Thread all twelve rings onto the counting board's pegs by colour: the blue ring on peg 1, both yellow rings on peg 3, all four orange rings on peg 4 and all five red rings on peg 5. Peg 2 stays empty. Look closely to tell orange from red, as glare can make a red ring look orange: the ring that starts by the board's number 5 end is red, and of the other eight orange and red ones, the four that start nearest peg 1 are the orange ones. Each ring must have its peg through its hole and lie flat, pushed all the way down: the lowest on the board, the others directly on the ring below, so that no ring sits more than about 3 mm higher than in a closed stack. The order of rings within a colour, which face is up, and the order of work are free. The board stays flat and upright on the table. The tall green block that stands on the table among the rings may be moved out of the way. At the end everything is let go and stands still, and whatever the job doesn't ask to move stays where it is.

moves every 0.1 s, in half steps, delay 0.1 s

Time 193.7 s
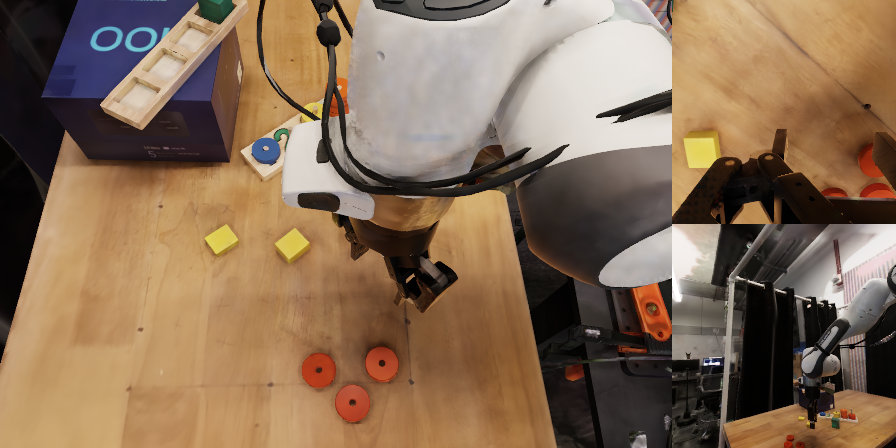C563 R516626294500600497564497423060e615498314

R501534407507504501500
R496524432508504500500
R492516454507504501500
R488510478507504501500
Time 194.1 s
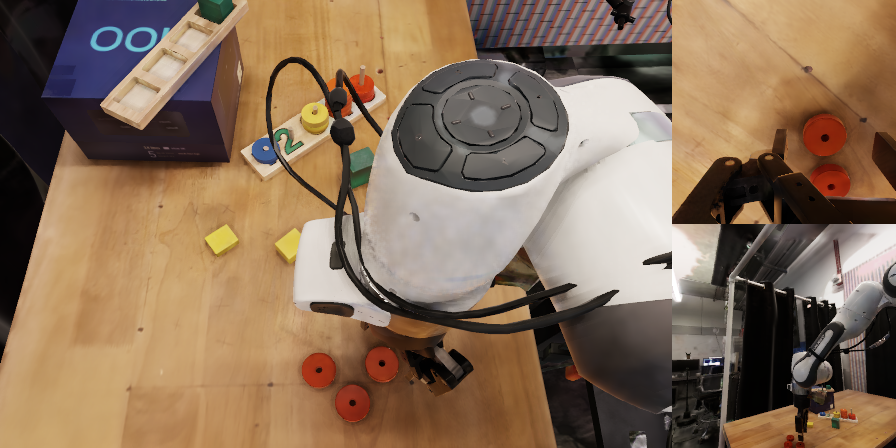C563 R518631278501600497564497423060e612500310

R487506496507502501500
R489502506507502501500
R490502507507502501500
R492502509507502501500
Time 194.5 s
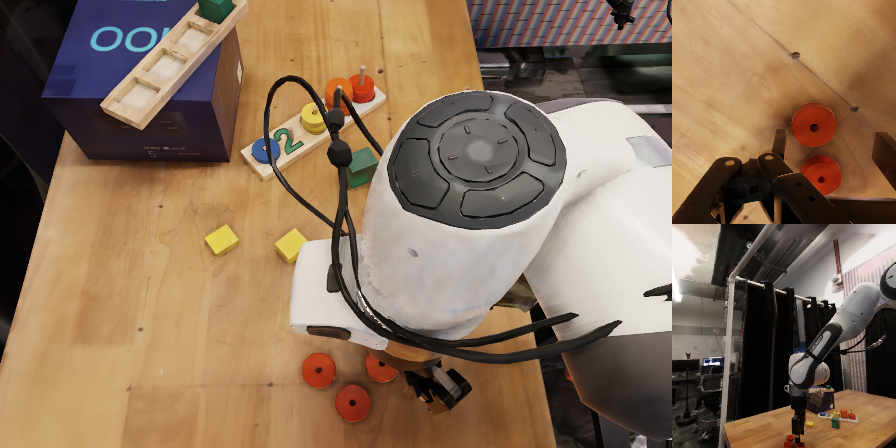C563 R517631275501600496563497423060e611501309

R492502509507502501500
R493502507507502501500
R496502504
hold
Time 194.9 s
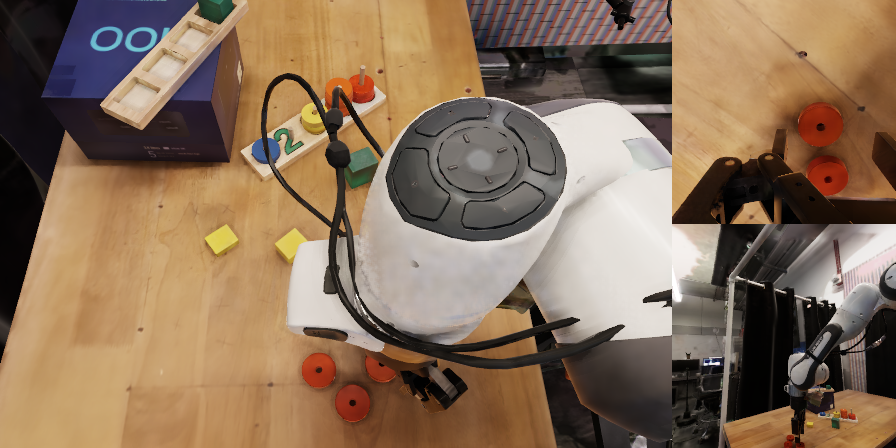C563 R516632276500600499563499422060e610501309

hold
hold
hold
R503498503
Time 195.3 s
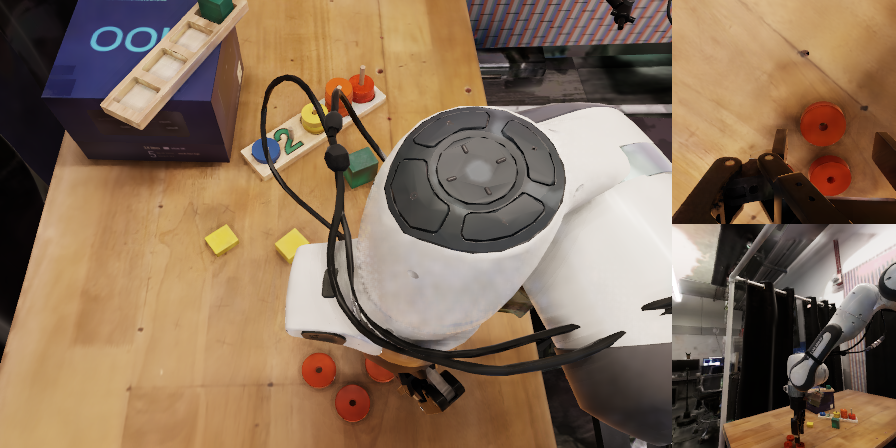C563 R516632276499600500563500422060e610501309

R503498503
R504498501
R504498501
R504498501
R504498501
R504498501
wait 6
R500504500
R501512501
R500522503
R500532503
R499540501
R497544500
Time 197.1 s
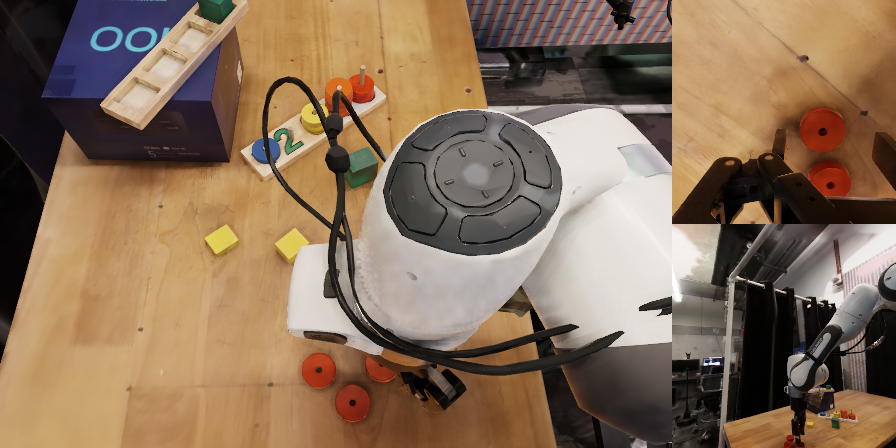C563 R517633277501600501563500422060e609501309

R493540499
R490534499
R490526499
R490520499
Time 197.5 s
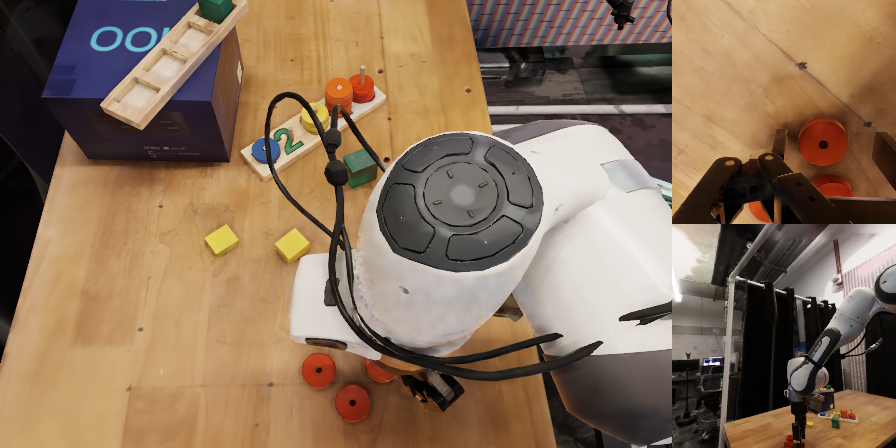C563 R517637277502600501563499422060e607502308

R490516499499502504492
R490514499499502504492
R490514499499502504488
R493514499497502503495
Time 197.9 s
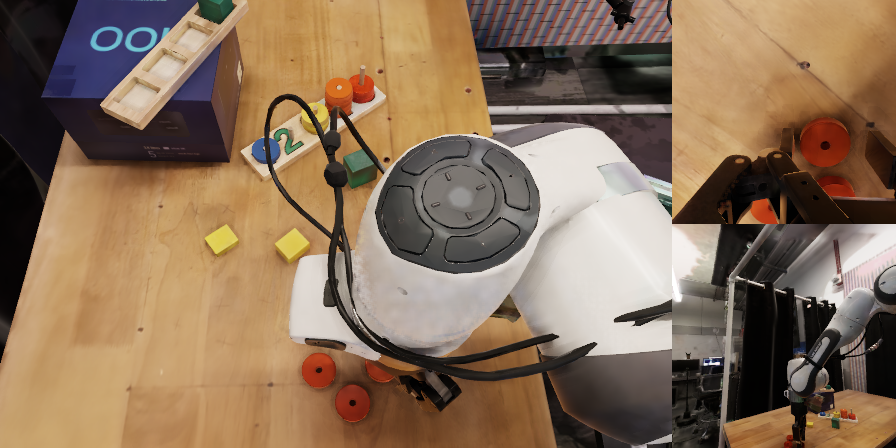C563 R517637277501600501563500422051e607503308

R496512499499500501491
R499508499499500501495
R500502500500500500460
R500498500500500500460
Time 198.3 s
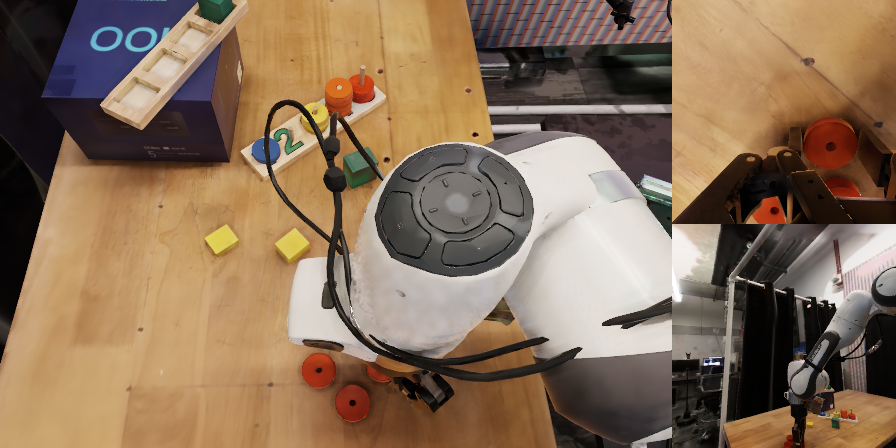C563 R516639277500600500563500422041e605503308

R501498501500500500460
R501500501500500500464
R502484507500500500463
R502468513500500500464
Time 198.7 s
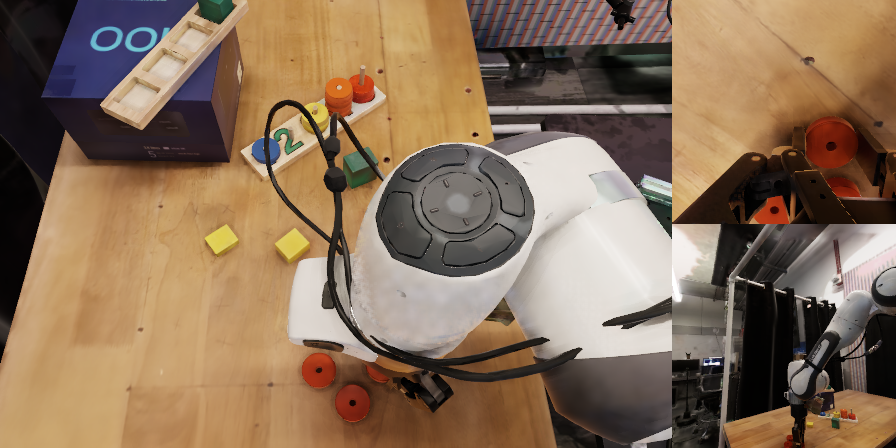C563 R516639277500600500563500422036e606503308

R500450550
R501434586
R506428624
R512428647
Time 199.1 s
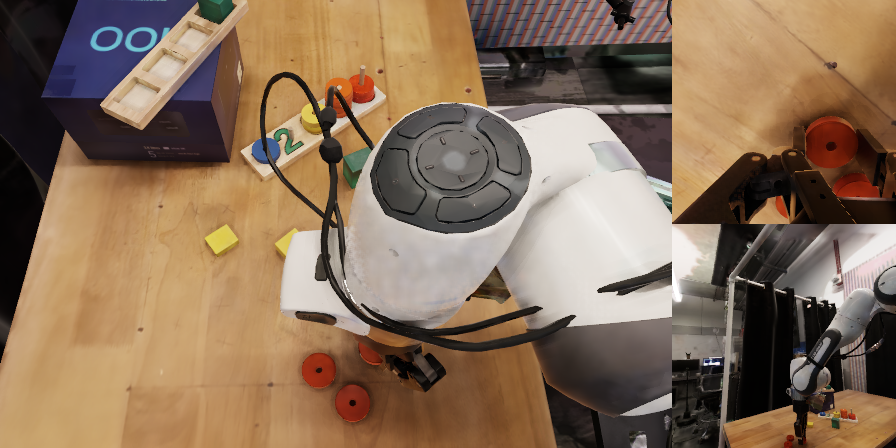C563 R514635283498600501562501421036e608502310

R516434654
R519442651497496494490
R521448647496496496490
R519454642494496494490
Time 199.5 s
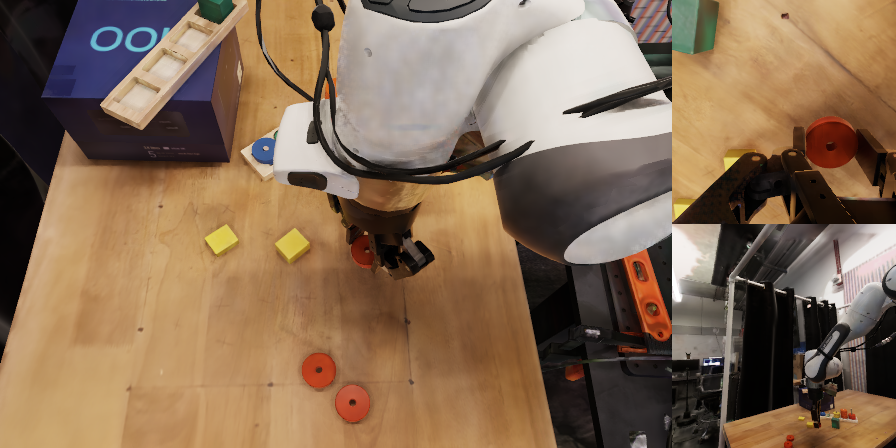C563 R512627308498600503561503421036e614499316

R517460638493496496490
R515462638493496496490
R510464637493496496490
R506466636493496496490
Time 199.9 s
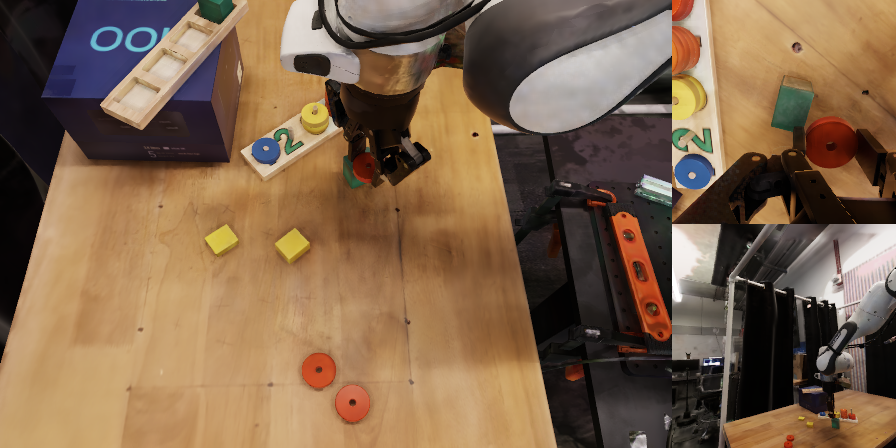C563 R514623333499600503561504421036e617498321

R500470636491496497490
R496476634491496497490
R492486619491496497490
R488496605490496496490
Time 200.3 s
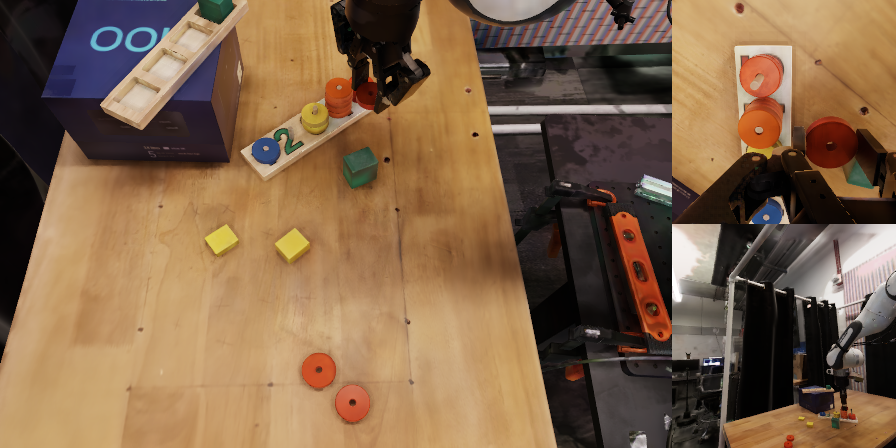C563 R515620356498600504561504421036e617498325

R486502572490494496490
R486504550490494496490
R485502522491494497490
R486500503491496497490
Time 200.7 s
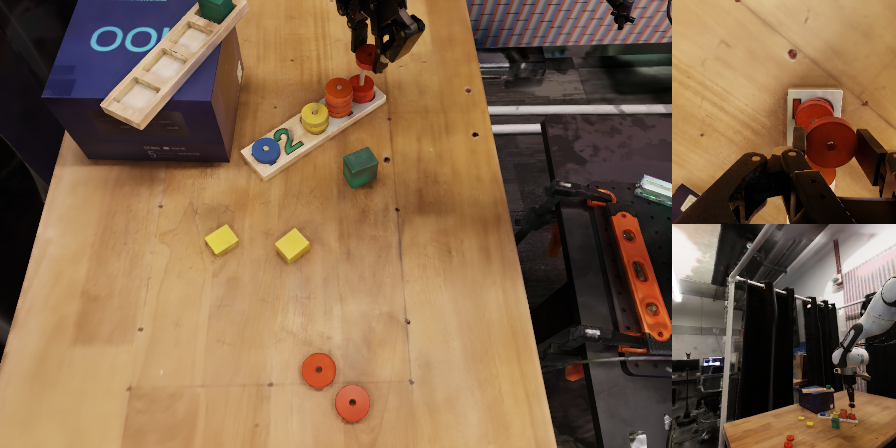C563 R515620370499600503561503421036e614499328

R488496492491496497490
R491494489491496497490
R491492489491496497490
R491492489491496497490
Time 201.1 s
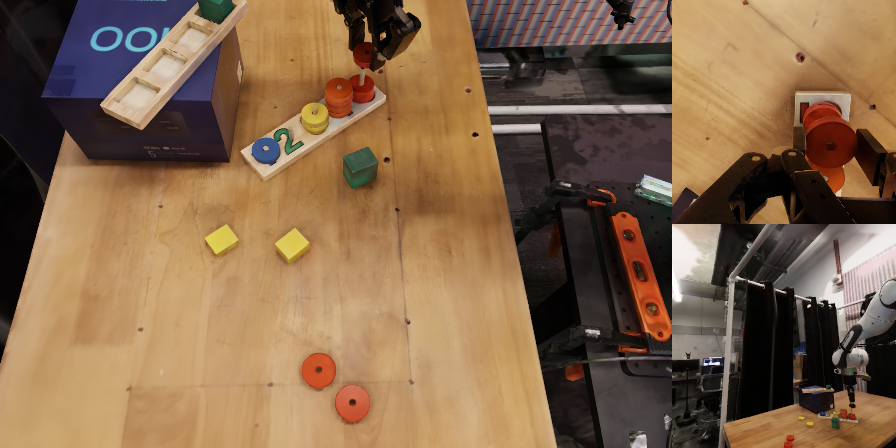C563 R514621371500600503561503421036e612500328

R493494490493496499490
R493498493
R496500496
hold
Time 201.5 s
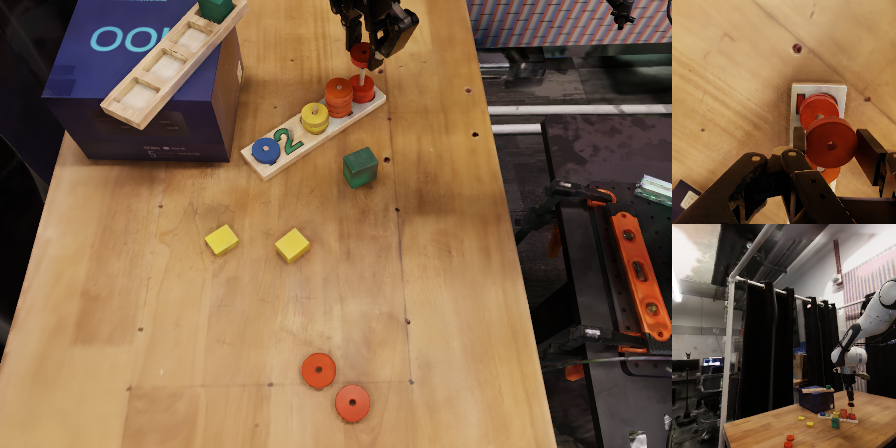C563 R513620370500600500563500422036e612500328

hold
hold
hold
hold
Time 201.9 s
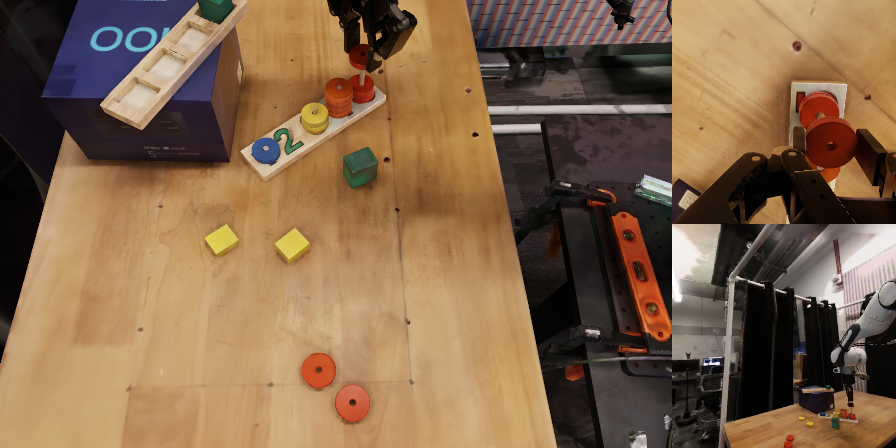C563 R513620370501600500563499422036e611501328

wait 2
R501502499
R504504498
R504508498
R504512498
R504514498
R504516498
R503514500
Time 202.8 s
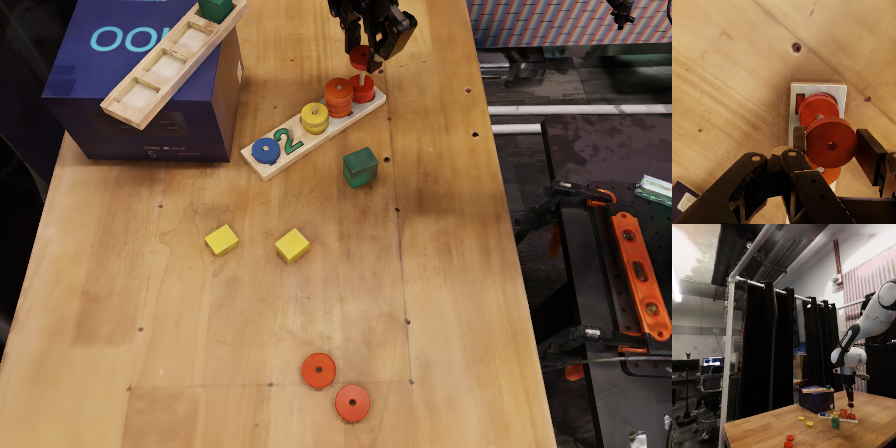C563 R513621370501600500563499422036e611501329

R501512499
R500510500
R500508500
R500506500
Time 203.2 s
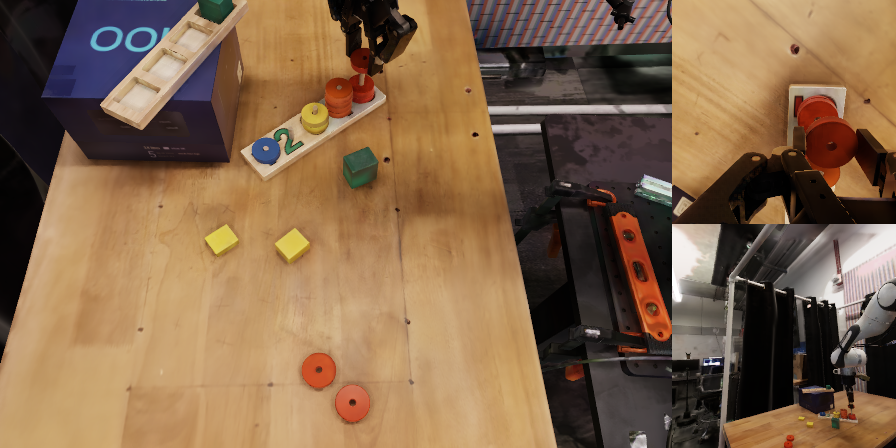C563 R514622370502600499563498422036e610501329

R500506500
R500506500
R500506500
R500506500
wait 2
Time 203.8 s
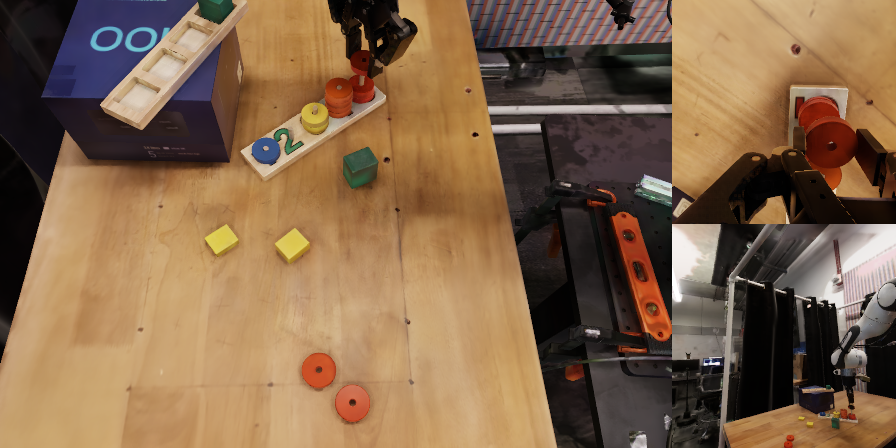C563 R514623370501600500563499422036e610501329

hold
R500500500
hold
R500502500
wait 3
R500504500
R500508500
R500512500
R500514500
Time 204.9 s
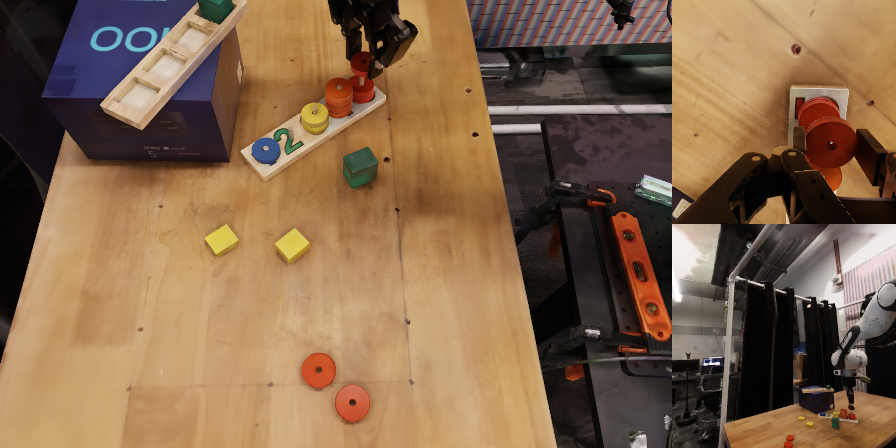C563 R514623370500600500563500422036e610501329

R499520499
R497524500
R497518500
R499518501
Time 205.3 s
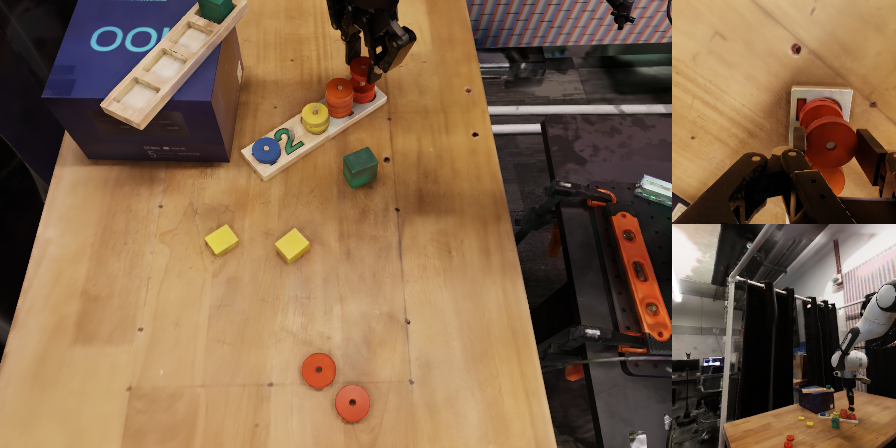C563 R514626370500600500563500422036e609502329

R499516501
R499512501
R499514501
R499516501
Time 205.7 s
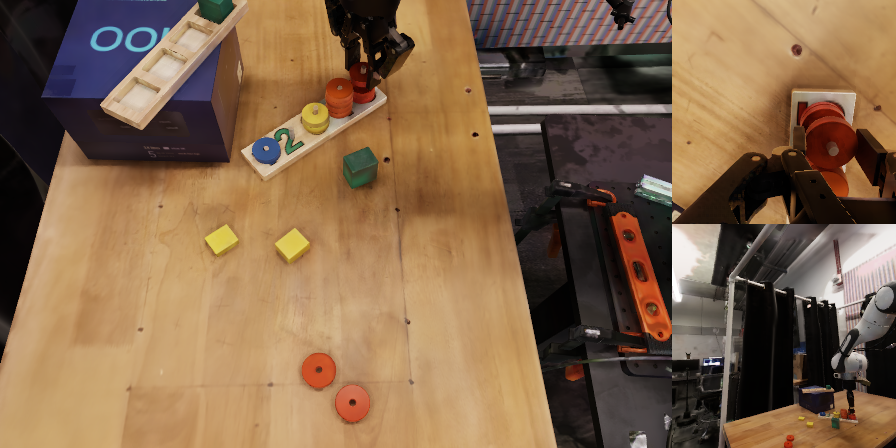C563 R513628370500600500563500422036e608502329

R499518501
R499518501
R499514501
R499510501
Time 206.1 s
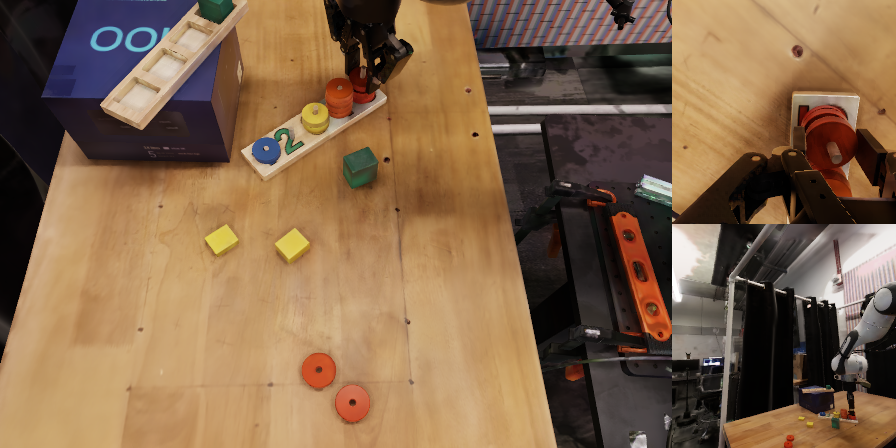C563 R513630370500600500563500422036e606503329

R499506501
hold
hold
hold
R500500500500500500524
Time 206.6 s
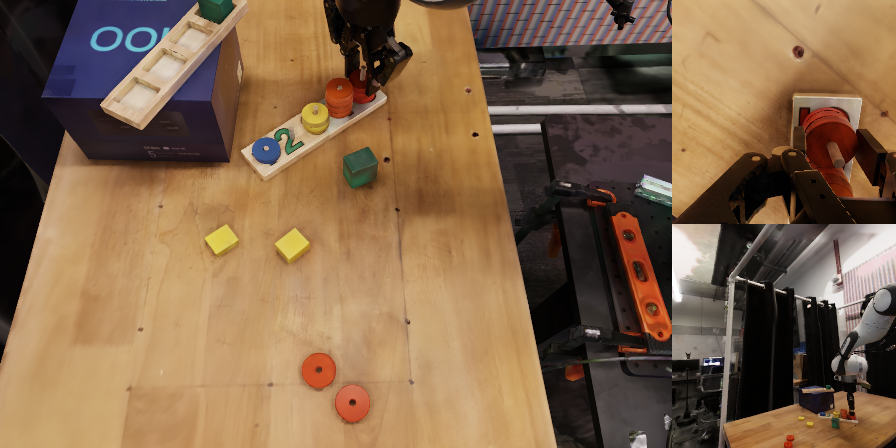C563 R513631370500600500563500422036e606503329

R500498500500500500524
R500496500500500500524
R500496500500500500517
R499478499500500500508
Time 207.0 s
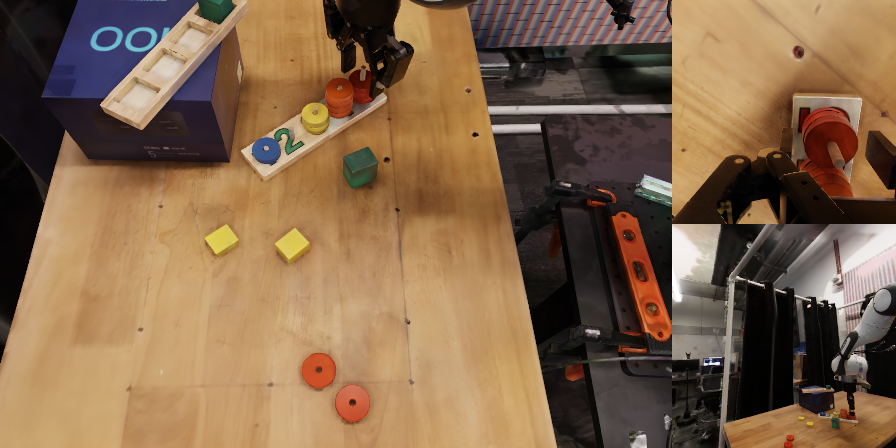C563 R513631370500600500563500422056e606503329

R499460499
R497438477500508500500
R495418453500514500500
R495424410500528497500
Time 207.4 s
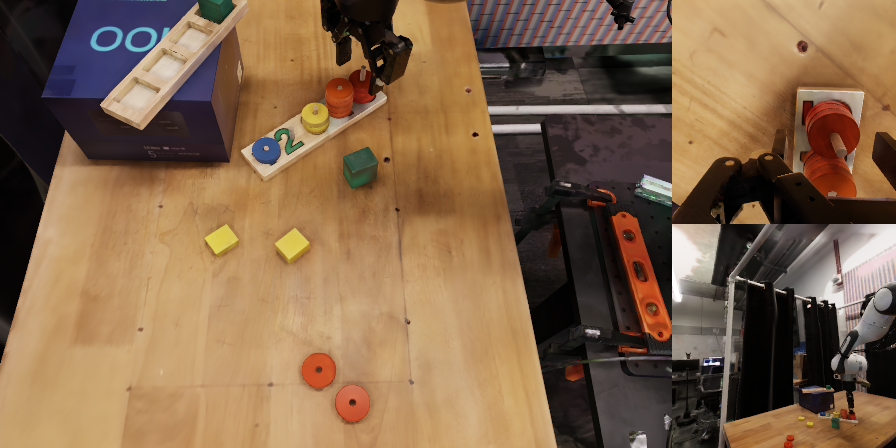C563 R512628369499600500562501422060e607503329

R493438374500536497500
R495464352501542496500
R501486346501544493500
R505502350503546491500
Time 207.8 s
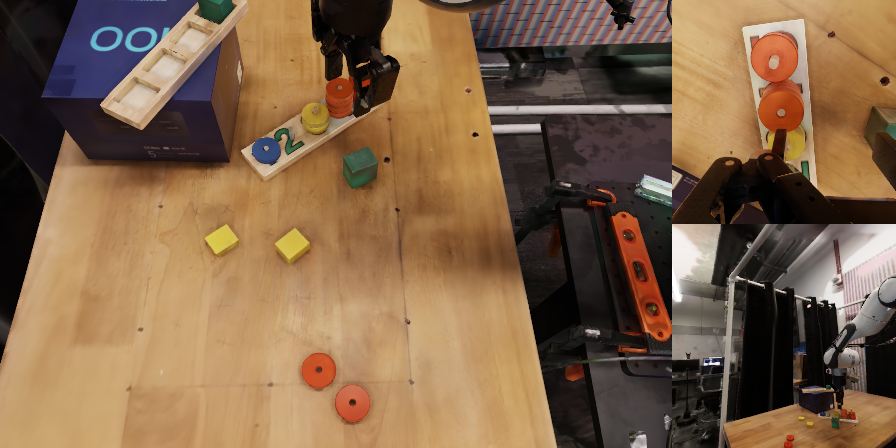C563 R507621351497600498549500413060e611500325

R502510358504546493500
R500514364506544494500
R495518369507544496500
R488522370508542497500
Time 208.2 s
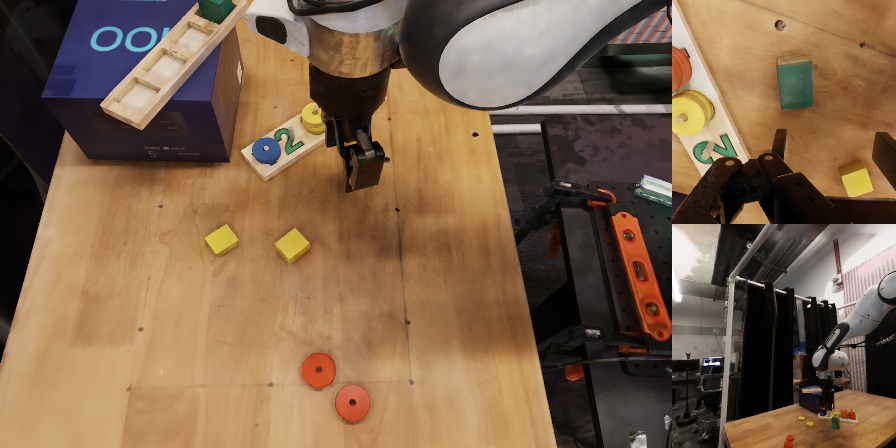C563 R506623326499600496529496404060e611500320

R486528370510540498500
R480532370510538498500
R476532369510538498500
R471530371508534497500
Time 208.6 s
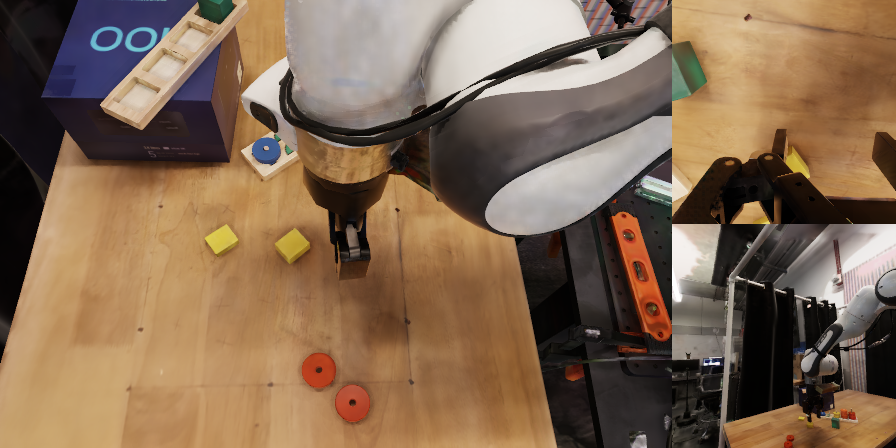C563 R505627304500600496510496401060e608501315

R467528372507532498500
R466522388508526500500
R466518402508520500500
R470512430508514500500
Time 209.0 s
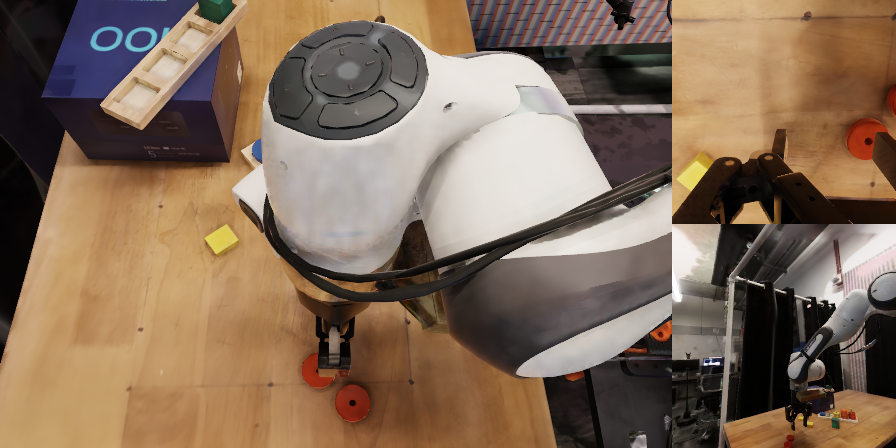C563 R503630283500600496496496400060e603504309

R475506451508510500500
R481502479510506498500
R486500498510504498500
R490498507510504498500
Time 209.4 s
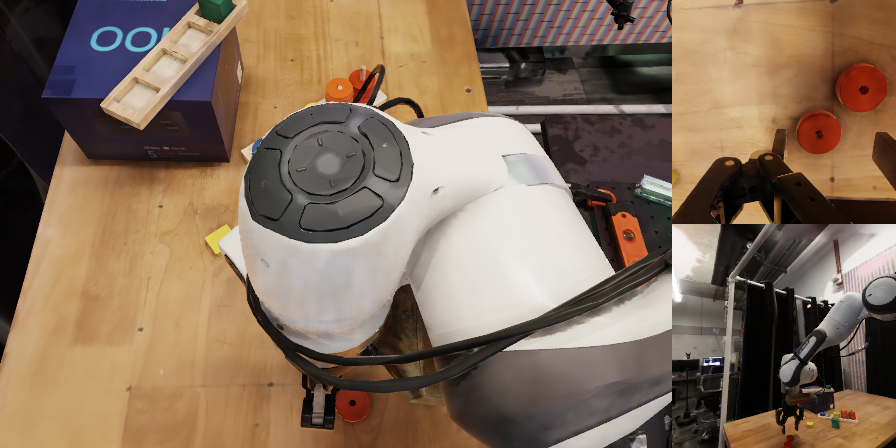C563 R500632274499600496493496400060e600507306

R495498509510504498500
R496498510510504498500
R496498510510504498500
R499498507508502497500
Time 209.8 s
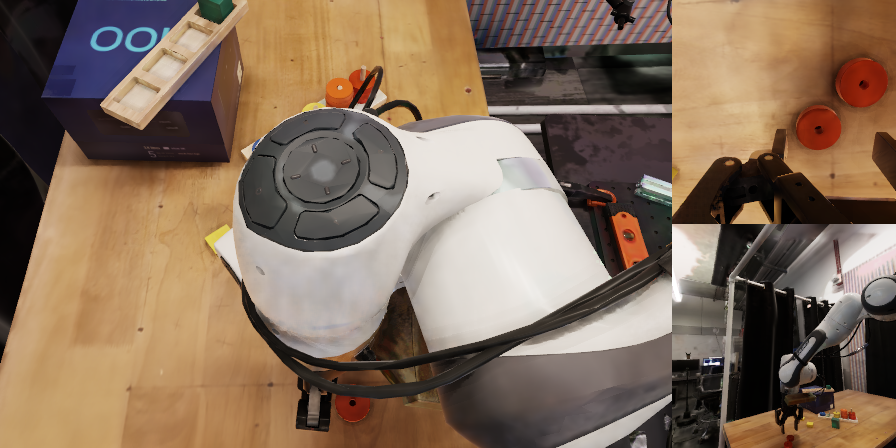C563 R499632274499600497492497400060e599507305

R500498506506502497500
hold
hold
hold
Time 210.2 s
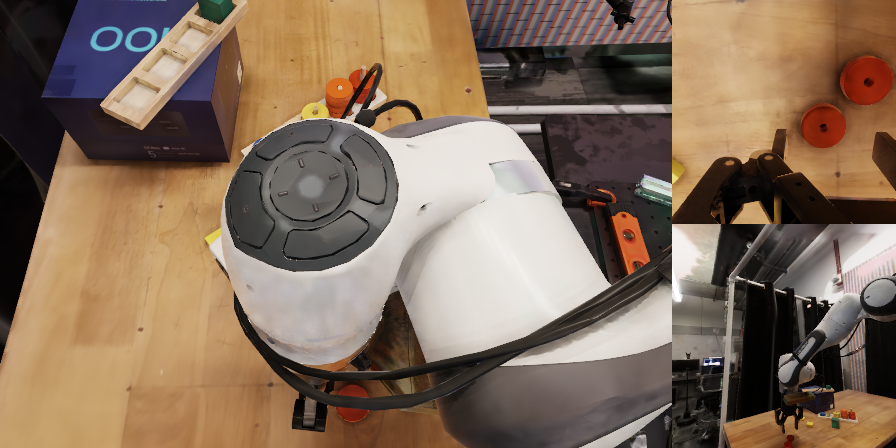C563 R499632275500600500491500400060e599507305

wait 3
R501508499
R501514499
R501526499
R499532499
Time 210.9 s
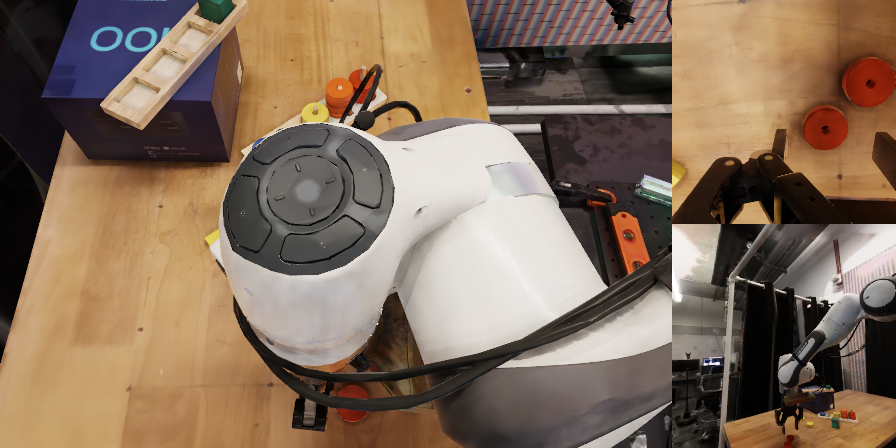C563 R499632275501600500490500400060e598508305

R497534497
R494532497
R491526497
R491518497
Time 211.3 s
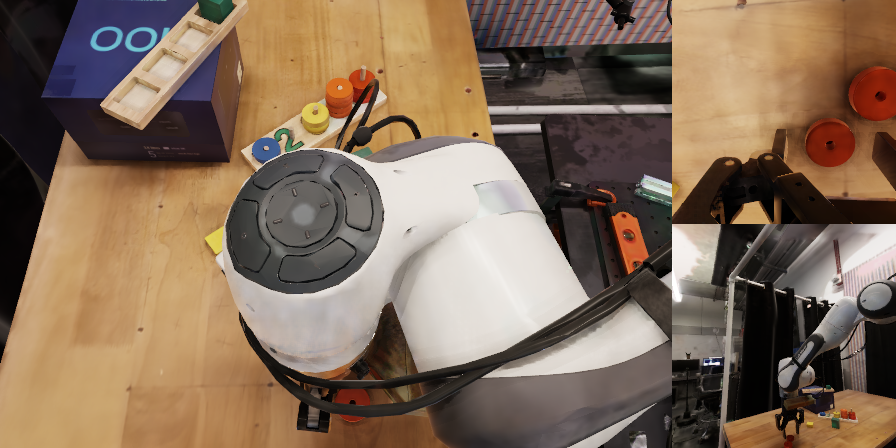C563 R500637275503600501491501400060e597509304

R491512497497500506500
R491506497499498507500
R491504497499498507492
R491502497497500506492
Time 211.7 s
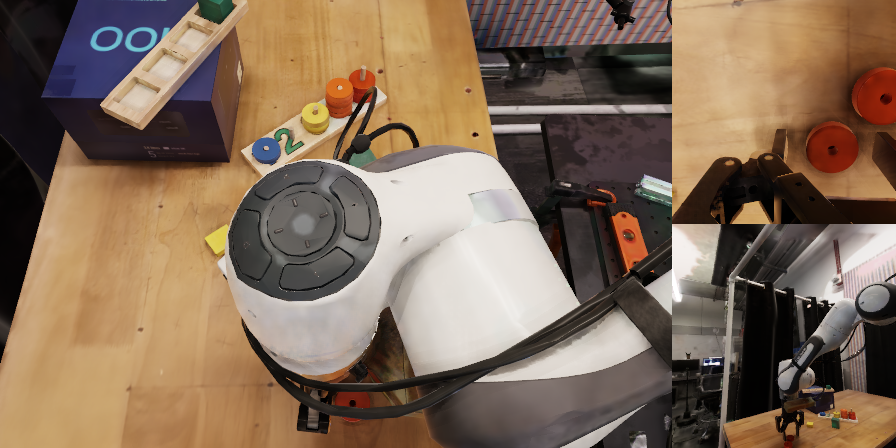C563 R500639275502600501491501400059e596510304

R494502497499500504488
R493504499499500504494
R496504499499500504491
R499504499
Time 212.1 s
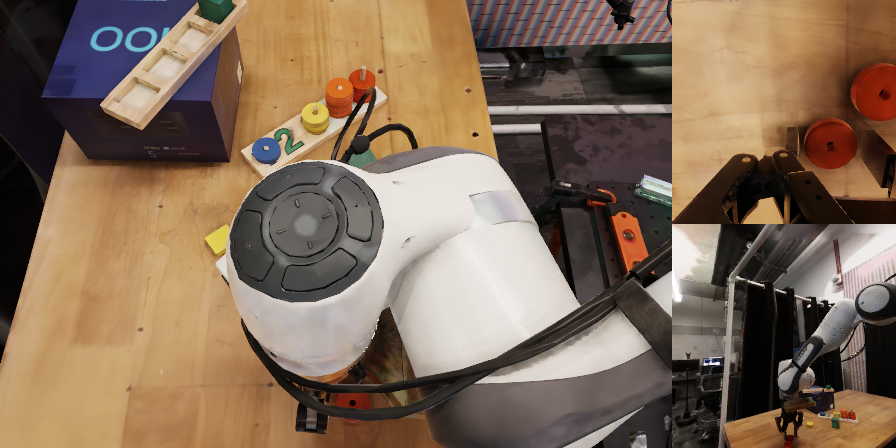C563 R499639275501600501491501400045e596510304

R503504500499500501460
R504502501500500500460
R504500501500500500462
R507496501500500500464
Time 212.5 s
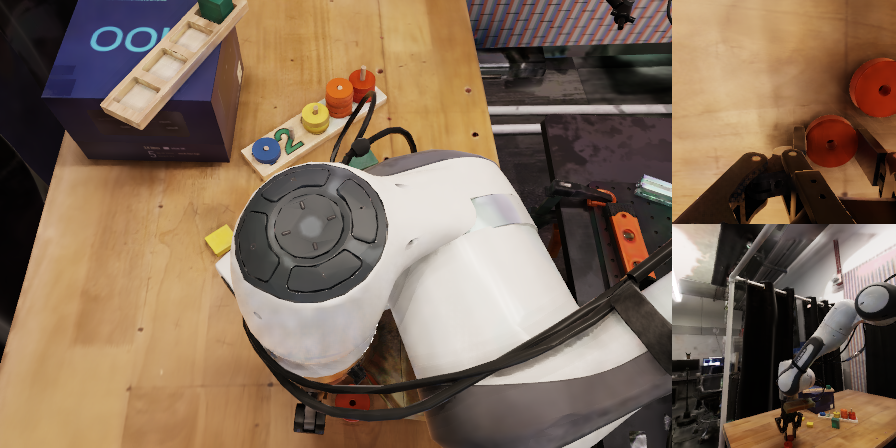C563 R499639275500600500491500400036e595510304

R507480504500500500464
R507464507500498500464
R511442538500488500490
R517422569500480500490
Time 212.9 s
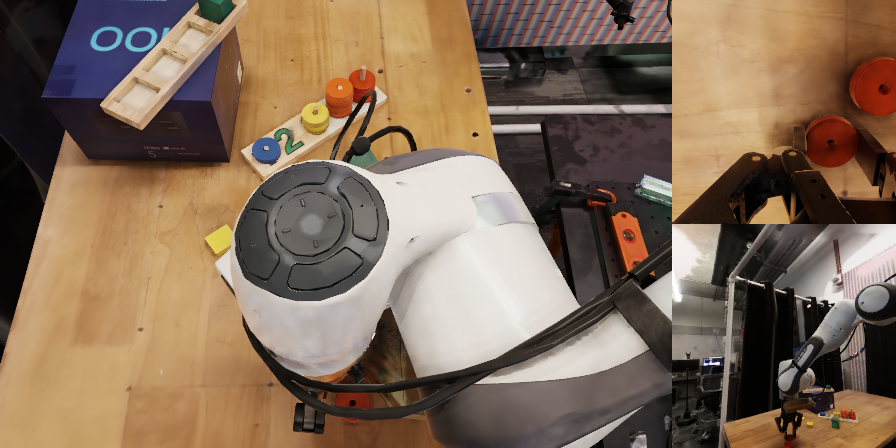C563 R498638275499600500491500400036e596510304

R529418608500468497490
R540420635500462494490
R549430649500458494490
R552442649500456494490
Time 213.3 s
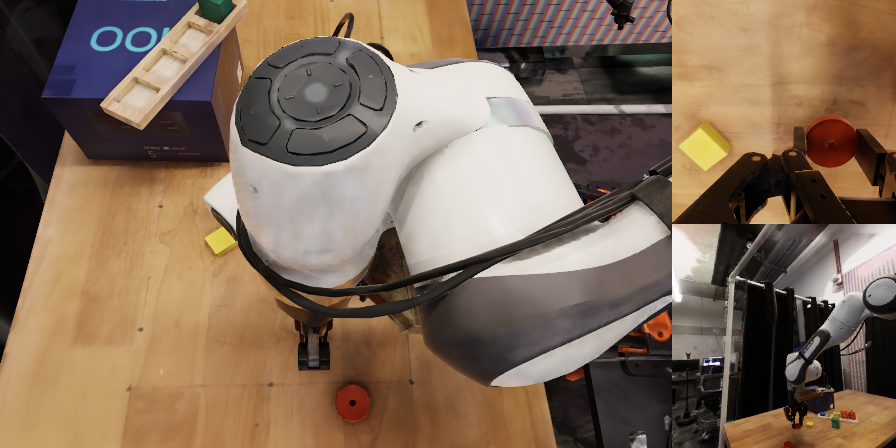C563 R498629289498600501504501400036e601505309

R553452644498454496490
R553458639498454496490
R550462636497456494490
R549464635497458494490
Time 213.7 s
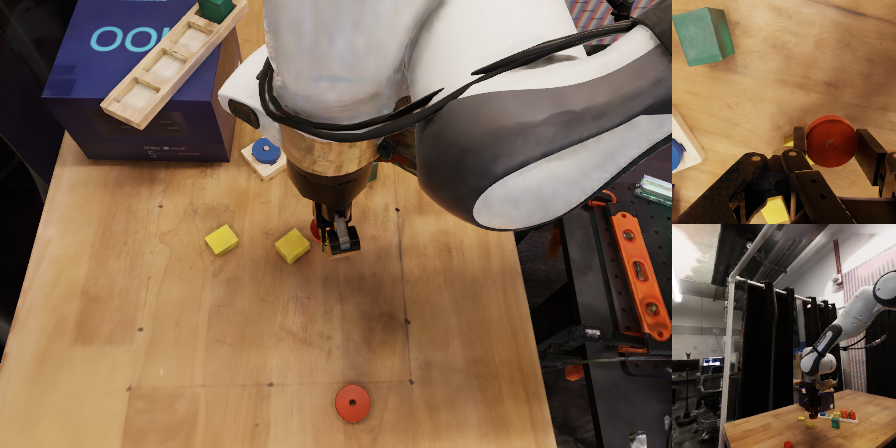C563 R502624313498600502525502403036e608501316

R547466633496458496490
R544470633496458496490
R544474630496460496490
R543476629493462496490
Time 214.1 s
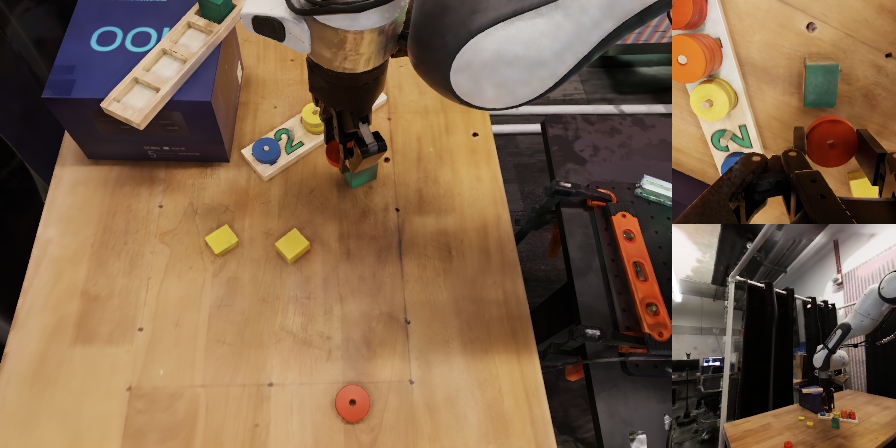C563 R506621336498600503543503410036e612500321

R540482626493466496490
R537484624493470496490
R529488605491476497490
R522490587491480497490
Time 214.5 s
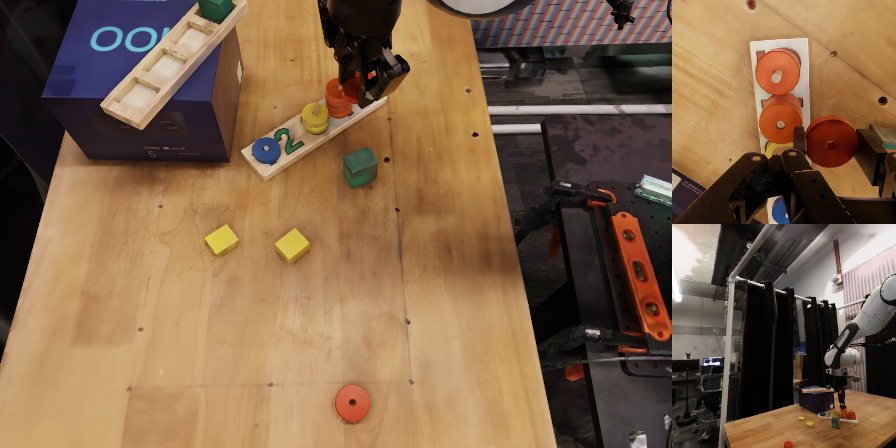C563 R511620358499600504557504418036e613499325

R511492561491486497490
R505496541491490497490
R498496517491494497490
R494496503490496499490
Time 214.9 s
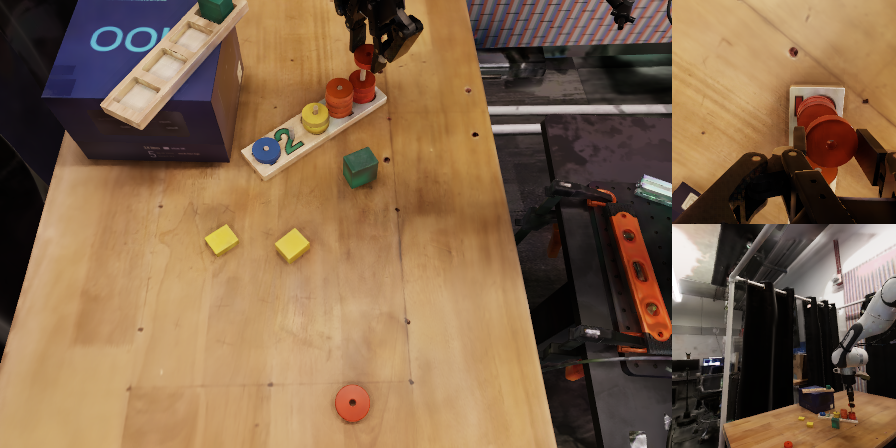C563 R515620370499600504561504421036e613500327

R491494495490496499490
R493494493490496499490
R494492494491496497490
R496492493493498499490
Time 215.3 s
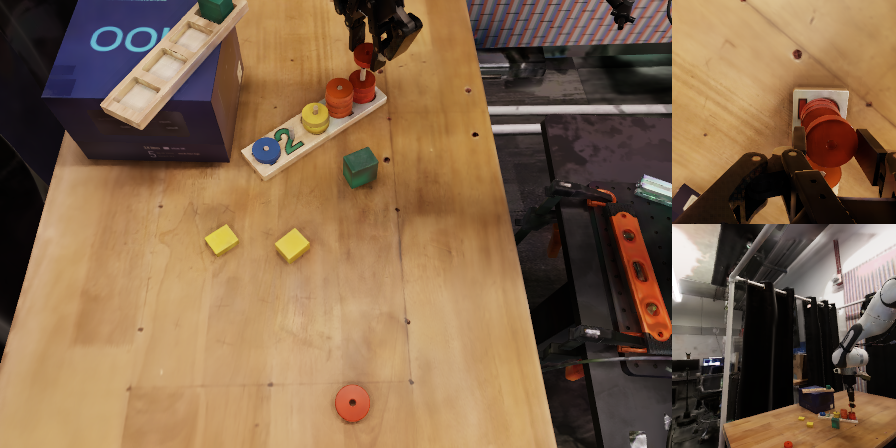C563 R515620370499600503562503421036e613500328

R496494496493498499490
R497496497
hold
hold
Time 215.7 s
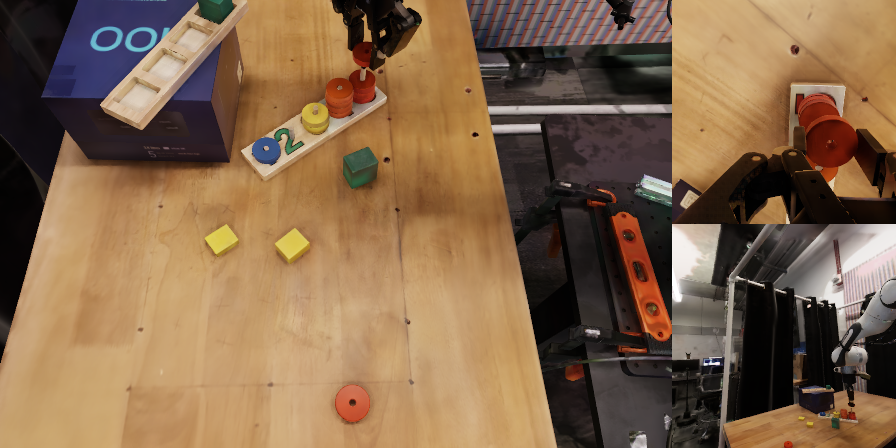C563 R514619370500600500563500422036e612500328

hold
hold
hold
R500502500
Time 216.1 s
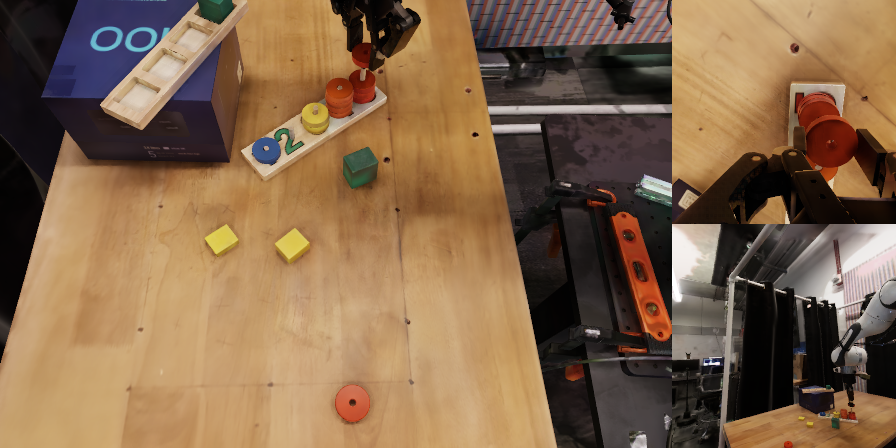C563 R514619370500600500563499422036e612500328

R499504499
R500508497
R500510497
R499512499
R499512499
R497510500
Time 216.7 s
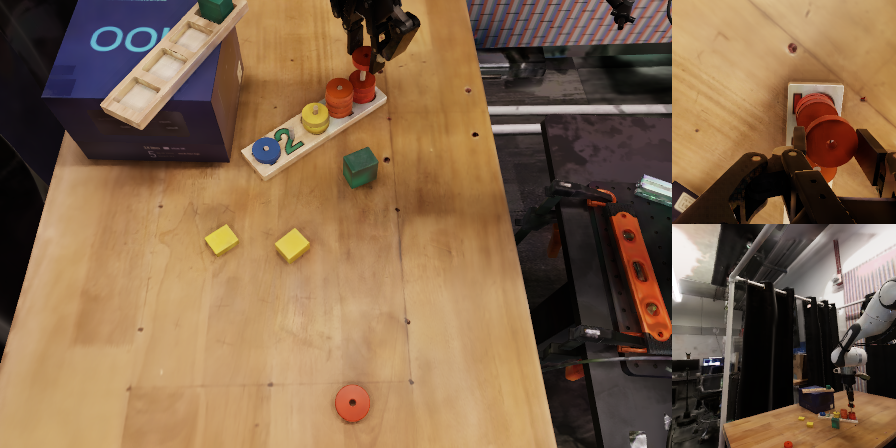C563 R514620369501600499563499422036e611500328

R497508500
R496506502
R496506502
R496504502
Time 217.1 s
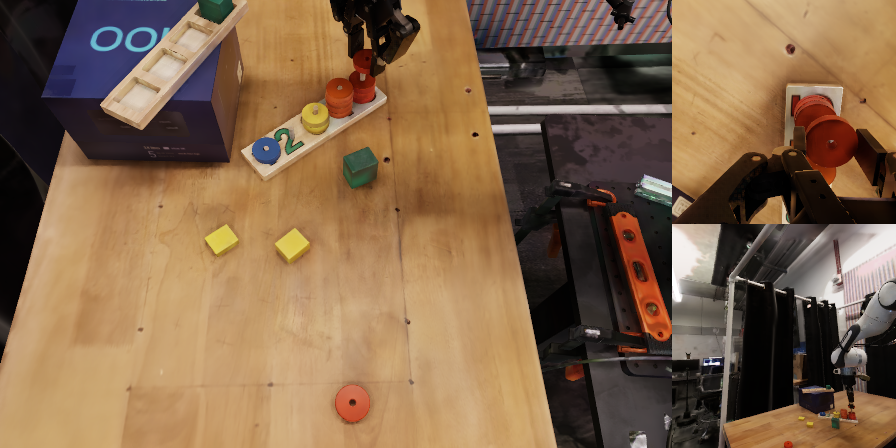C563 R514621369502600499563498422036e611501328

R496504502
R496504502
R496504502
R496506502
R499506501
R500506500
R501504499
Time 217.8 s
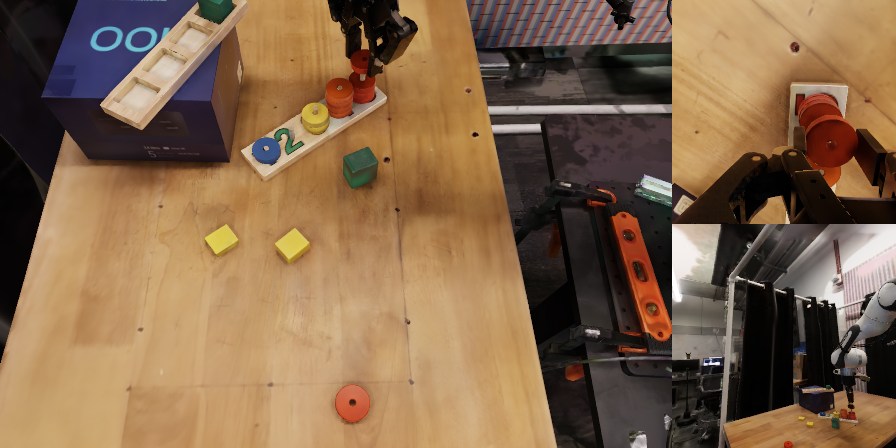C563 R513622370500600500563499422036e611501328

hold
R503500497
R501500499
hold
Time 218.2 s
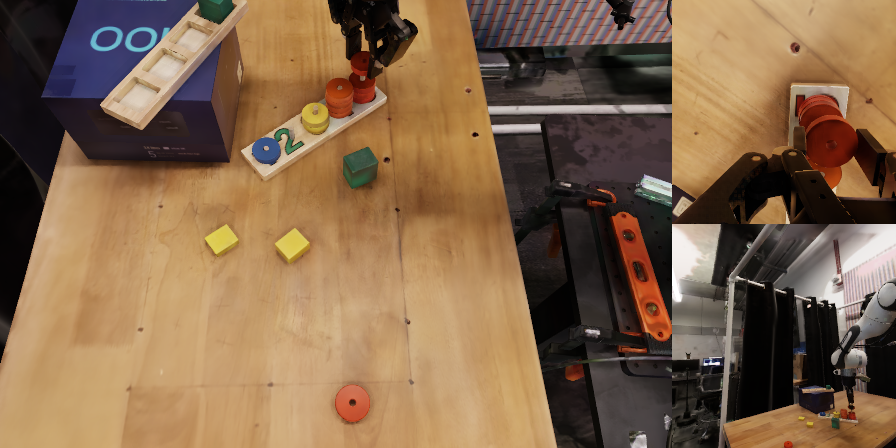C563 R514623369500600500563500422036e610501328

R501500499
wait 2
R501500499
R500502500
R500506500
R500510500
R500514500
R499520501
R497524500
R499524501
